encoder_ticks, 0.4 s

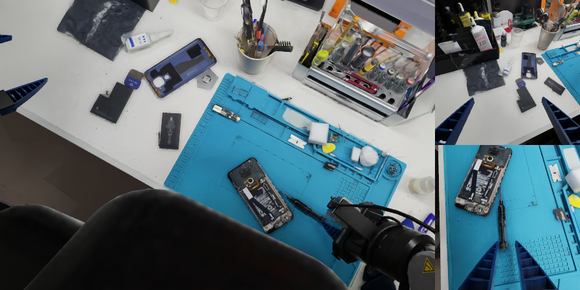R joints 6 -56 14 -111 106 -61 25, 240 -229 38, 9 49 -87, 98 -19 0, 25. L joints 30 24 53 -123 -86 -79 -37, 238 405 228, 74 -34 -59, -40 -92 3, 101. Camera 149 -13 888, 15 7 -99, 43 -90 0
2117,1405,2212,787,3257,1349,2337,25,2393,2322,2652,653,1065,1150,1624,101

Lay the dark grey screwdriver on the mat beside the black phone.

2072,1457,2267,756,3340,1336,2416,25,2393,2322,2652,653,1065,1150,1624,101
